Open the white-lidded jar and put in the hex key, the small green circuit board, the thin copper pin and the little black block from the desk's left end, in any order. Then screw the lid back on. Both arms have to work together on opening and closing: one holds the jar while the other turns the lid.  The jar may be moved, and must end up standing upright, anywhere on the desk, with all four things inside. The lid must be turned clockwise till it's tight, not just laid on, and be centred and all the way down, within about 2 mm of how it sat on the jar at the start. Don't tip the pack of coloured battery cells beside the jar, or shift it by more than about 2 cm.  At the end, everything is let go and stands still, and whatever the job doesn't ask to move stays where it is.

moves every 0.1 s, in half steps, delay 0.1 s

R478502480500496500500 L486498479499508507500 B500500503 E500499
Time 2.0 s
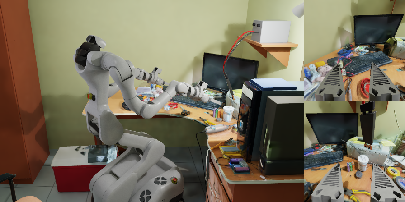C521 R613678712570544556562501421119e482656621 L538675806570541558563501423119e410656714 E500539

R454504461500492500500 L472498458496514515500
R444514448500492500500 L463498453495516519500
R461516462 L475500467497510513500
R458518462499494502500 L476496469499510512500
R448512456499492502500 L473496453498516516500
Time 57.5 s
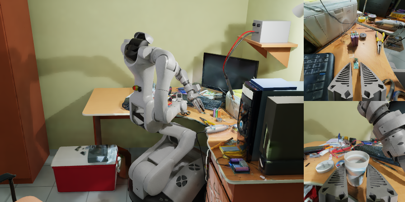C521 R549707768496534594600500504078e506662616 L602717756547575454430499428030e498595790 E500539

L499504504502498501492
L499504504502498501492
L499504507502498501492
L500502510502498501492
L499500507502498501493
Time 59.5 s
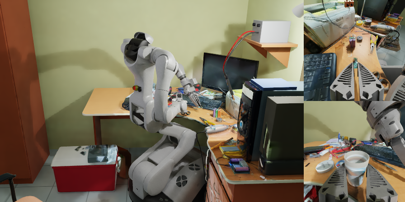C521 R549707768496534594600500504078e506662616 L595705759546576454430499428014e488585795 E500539

L501498498
L501496498
L501496498
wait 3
L468474502511500511500
L435450508524500524504
L430426511529500525500
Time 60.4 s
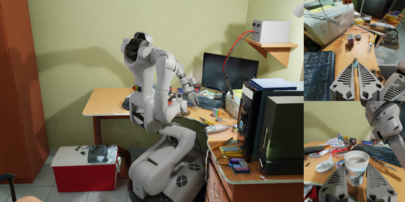C521 R549707768496534594600500504078e506662616 L588702759539583460431498428014e487578795 E500539

L429424513529500525500
L425432514530502526500
L423436513530502526500
L427454511527502524500e508450481
L433470511524502521500e514466483
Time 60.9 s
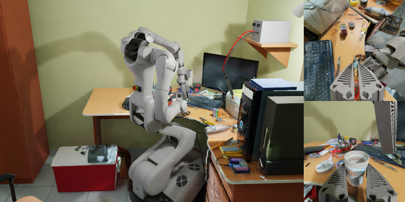C521 R549707768496534594600500504078e506662616 L568686762518597483431499427014e486558792 E500539

L442488505516500518500
L447492506516502515500
L441496507519502518500
L453508504514502514500e530476475
L472518503509502507500e527480475
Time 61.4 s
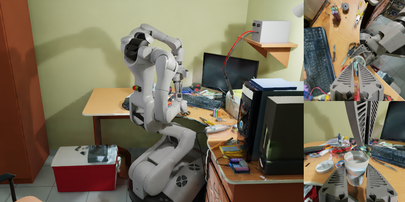C521 R549707768496534594600500504078e506662616 L551686763501600497432498427014e490553788 E500539

L496530499
L507542495
L501536493
L504530495e520504491
L507530498e523502487
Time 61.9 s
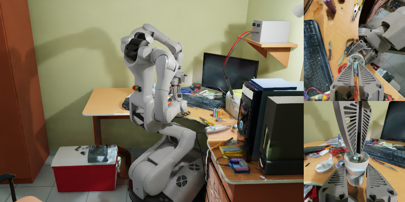C521 R549707768496534594600500504078e506662616 L549695764499600499431499427014e495554786 E500539

L512522497
L510520497
L505520497
L507516498
L506514499e513500493
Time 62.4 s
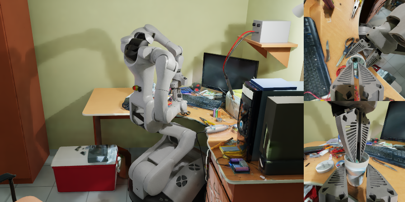C521 R549707768496534594600500504078e506662616 L550699763500600499431499427014e498555785 E500539

L507514501e515500491
L512510502
L512510502
L510508500
L509504502
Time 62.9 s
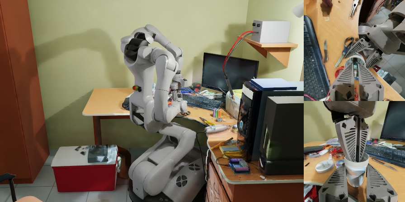C521 R550707767496535594600500504078e506662616 L550702763500600499431499428014e499556784 E500539

L509504502
L509502502
L509502502
L509502502
L509502502
L509502502
L509502502501500498514
L509502502501500498510
L509502505501500498506
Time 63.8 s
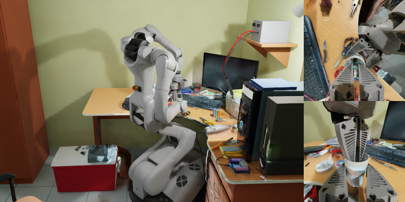C521 R550707767496535594600500504078e506662616 L550702763499600499431499428018e499556784 E500539

L509502505501500498505
L509502505501500498505
L509502505
L502460507498502496500
L493418509495506496500
R500510497 L466414517489514494500
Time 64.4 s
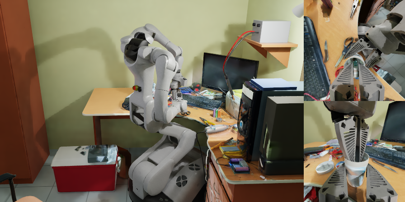C521 R549706768496533594600500505078e506662616 L548695763500600497430498429022e492553785 E500539

R500510497 L445432525483520489500
R501506498 L438456517479520488500
R501504498 L446470513480520487500
L453480511482518488500
L456488511482518488500e387532517
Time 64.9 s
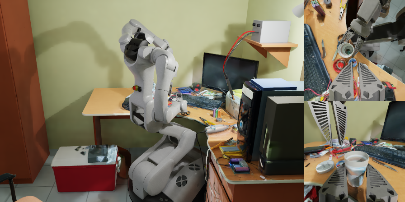C521 R549707768496534594600500504078e506662616 L530687769504598482418493443022e464548791 E500539

L452498516482520488500e388548513
L449502513480518489500
L455508518483518489500
L455514521483520489500
L453518521483520489500
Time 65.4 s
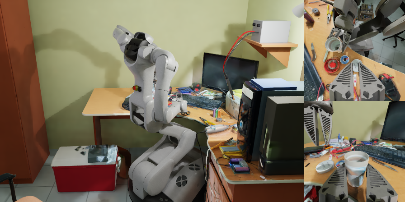C521 R549707768496534594600500504078e506662616 L515690773505594466409491461022e442559793 E500539

L451526523483518489500e457550496
L453530521483518489500
L445536521483520492500
L436542516484520495500
L431546517484520495500
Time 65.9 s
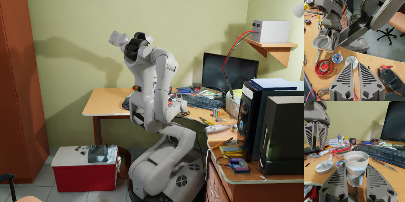C521 R549707768496534594600500504078e506662616 L503697778506587451403495478022e438569794 E500539

L432544515484520495500
L452530506490514500500
L456528504490512500500
L463524509490512497500
L452528506490512500500
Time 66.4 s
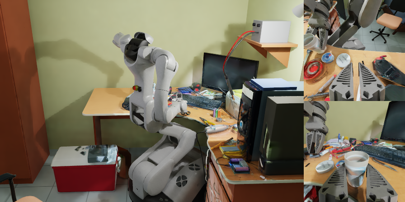C521 R549707768496534594600500504078e506662616 L492705782503582442400498491022e447574798 E500539

L463522501490510500500
L470518502493510499500
L476514501496508499500
L482510501496506499500
L485508503496504499500
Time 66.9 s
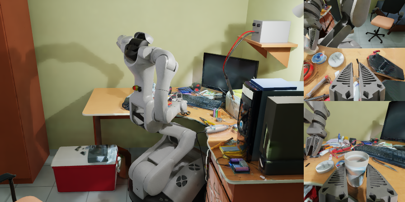C521 R549707768496534594600500504078e506662616 L486708783501578438400499497022e455581800 E500539

L483510502496504499500
L484510500496506499500
L484508500496506499500
L487506500
L493504499
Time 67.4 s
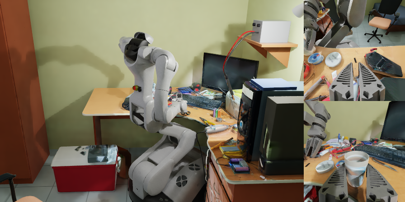C521 R549707768496534594600500504078e506662616 L483710783499576435400499500022e458585800 E500539

hold
hold
hold
L502506481500504500505
L503514461500504500505
L502510471
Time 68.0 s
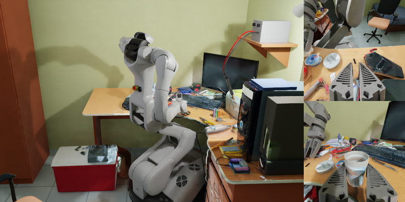C521 R549707768496534594600500504078e506662616 L483712780498576435400500502026e458585800 E500539

L500510477
L500514474500502500500
L500512474
L497508485
L496512492
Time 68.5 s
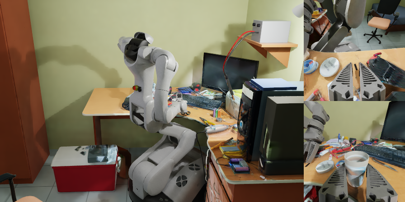C521 R549707768496534594600500504078e506662616 L484714774498576435400500503026e457585800 E500539

L498516496
L497514495500502503500
L496514502
L497514508
L495510509
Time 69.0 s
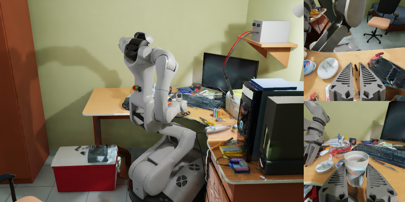C521 R549707768496534594600500504078e506662616 L484717774497576435400499503026e458586800 E500539

L497506508
L497506508
L497506508
L498506509
L498506509
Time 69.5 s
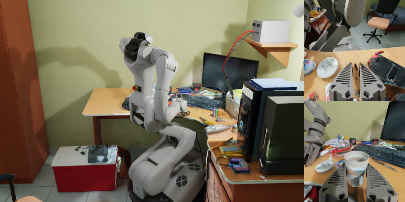C521 R549707768496534594600500504078e506662616 L484717774497575434400500504027e460587800 E500539

L497506508
L497506508
L497506508
L497506508
L497506508
L497506508
L498504509502500501495
L497504510502500501495
L498504509503500502492
L501504508504498501492
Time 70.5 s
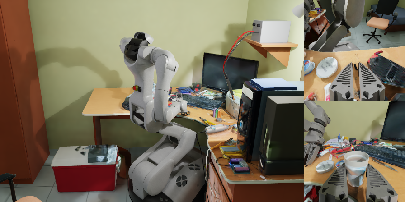C521 R549707768496534594600500504078e506662616 L484717774497575434400500505020e460588800 E500539

L501504508503498500492
L504502508503498500493
L504502508502498501495
L503502505500498500495
L498504503500500500495
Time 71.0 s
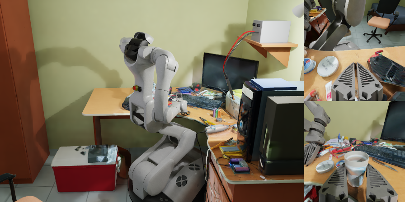C521 R549707768496534594600500504078e506662616 L484717775497576435400500503003e460587800 E500539

hold
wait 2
L499502502502500501506
hold
hold
L500502503
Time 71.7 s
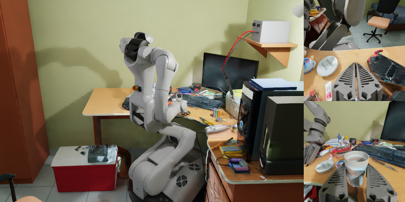C521 R549707768496534594600500504078e506662616 L484717775497576435400500504003e459587800 E500539

hold
L498502503
L502486504
L505470507
L520454503
L530446504
L530456504
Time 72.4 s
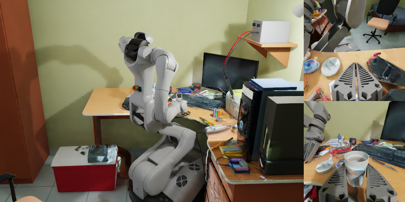C521 R549707768496534594600500504078e506662616 L486709775497576435400499504003e458583800 E500539

L523468503
L510484500
L503494500
hold
hold
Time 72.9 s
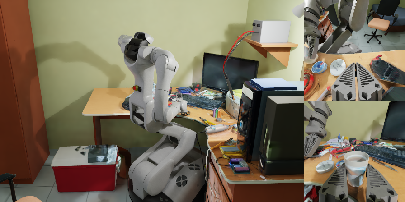C521 R549707768496534594600500504078e506662616 L490705776498576435400500503003e456579800 E500539

hold
hold
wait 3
L524490496506492502490
L546482490512482504498
L563474491515478504498
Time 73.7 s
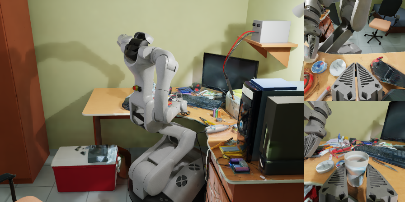C521 R549707768496534594600500504078e506662616 L493704774499578438400496497003e453575799 E500539

L566470494516478502498
L565470495518478504498
L566470494518478504498
L563472494518480504498
L563472494518480504498
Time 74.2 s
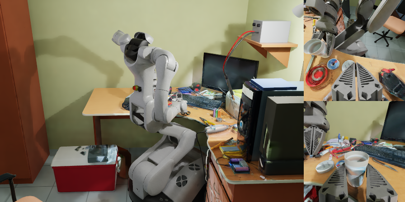C521 R549707768496534594600500504078e506662616 L507698771506586450403493476003e444566796 E500539

L563472491515478504498e494478495
L560474492516478505498e505480497
L558478488515478507498
L554478487515478507498
L548484487515480507498
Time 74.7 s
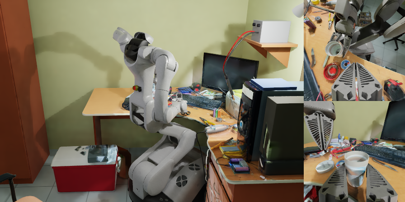C521 R549707768496534594600500504078e506662616 L524691768511592463411493456003e447559795 E500539

L548484487517480508498
L547490489515480510498
L546496488515480510498
L546502488515480510498
L546504488515482510498
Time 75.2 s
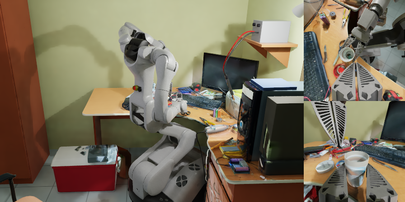C521 R549707768496534594600500504078e506662616 L539686765512597478422495438003e463551793 E500539

L546508490515480510498
L547510492517480508498e587510487
L538520494514486508498e574518490
L521530496509490507498
L514540498505494504498
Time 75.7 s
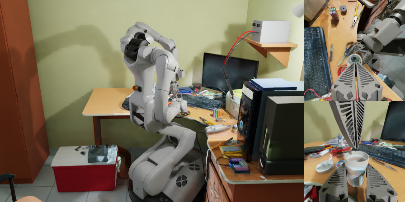C521 R549707768496534594600500504078e506662616 L550688763509599491433499426003e481551790 E500539

L507546498
L502534497
L505528497
L507528501
L509528502
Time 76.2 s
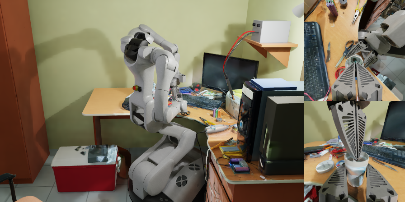C521 R549707768496534594600500504078e506662616 L550697762507599491434498425003e487556790 E500539

L509524502
L507520501
L507514501
L510512500
L509514502
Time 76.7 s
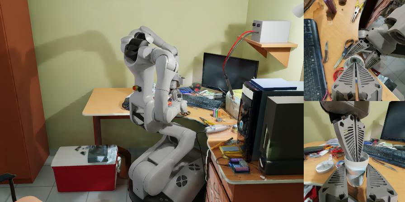C521 R549707768496534594600500504078e506662616 L550701762507599491434498425003e488559791 E500539

L509516502
L509514502
L509508502
L509504502
L509502502
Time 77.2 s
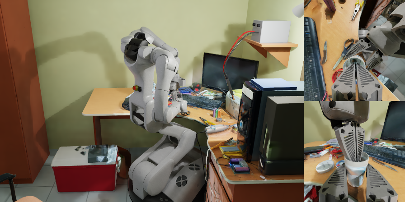C521 R549707768496534594600500504078e506662616 L549703762507599491434498425003e489560791 E500539

L509502502
L506500502
hold
hold
hold
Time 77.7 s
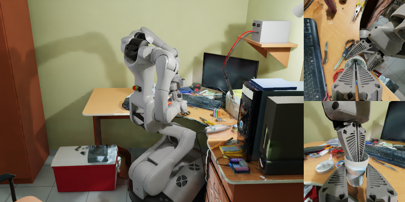C521 R549707768496534594600500504078e506662616 L551703763508599491433499425003e489560791 E500539

hold
L500500500500500500514
L500500500500500500510
L500500500500500500508
hold
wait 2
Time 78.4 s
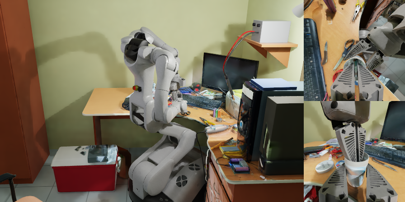C521 R550707768496534594600500504078e506662616 L551703762508599491433498425010e489559791 E500539

L504462501501496498500
L508422499
L522424495503488500500
L533446490502478501500
L547476489502470501500
